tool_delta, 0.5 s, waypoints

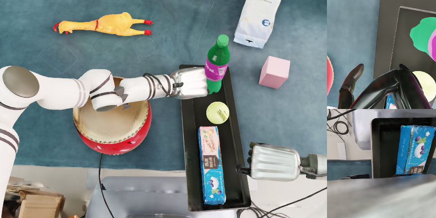R 226 773 224, -24 97 6, -97 -24 -5, 41, tips -17 92 122, -32 126 142, -31 76 88, -43 82 70, -59 83 58. L 71 788 451, -1 100 1, 99 1 14, 59, tips 28 85 126, 48 135 141, 41 79 87, 54 83 72, 65 79 56. Camera 863, 0 89 45, 100 0 0

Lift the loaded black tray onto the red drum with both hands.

R505496518513494487498t500499501 L499500500500500500498t500500500i500500500
